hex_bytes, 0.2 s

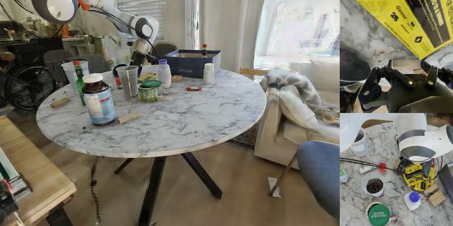R -236 274 912, -44 87 -22, 45 0 -89, 87. Camera 284, -2 47 88, 100 4 0

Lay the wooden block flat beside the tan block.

8027FD7F57F48067FB550
